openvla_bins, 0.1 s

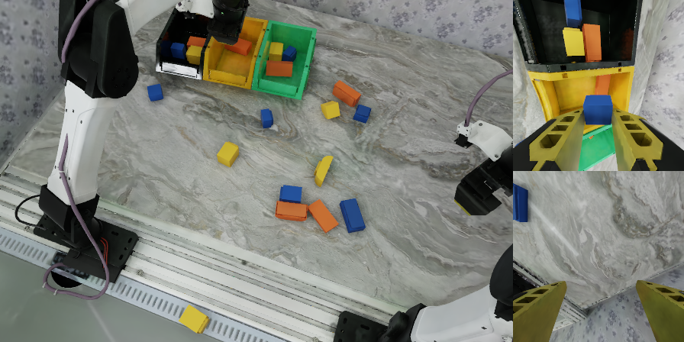R 401 30 625, 1 45 90, 82 -51 25, 92. L -58 -322 811, -1 4 100, 24 -97 4, 30. Camera 704, 0 -44 -90

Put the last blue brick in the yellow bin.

128 128 128 128 128 128 255 129 129 134 125 128 128 53
